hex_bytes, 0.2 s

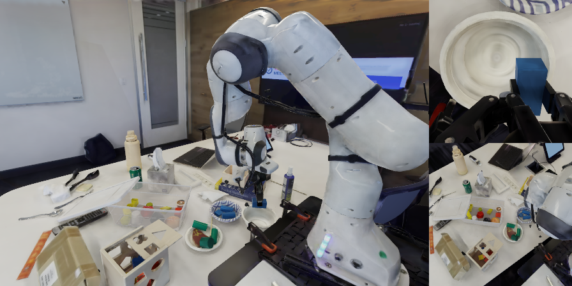R 212 544 798, 15 99 1, 8 -2 100, 29. Camera 650, 1 33 94, 100 -3 0

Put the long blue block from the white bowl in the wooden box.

84492A7B57A882B6E4FFF
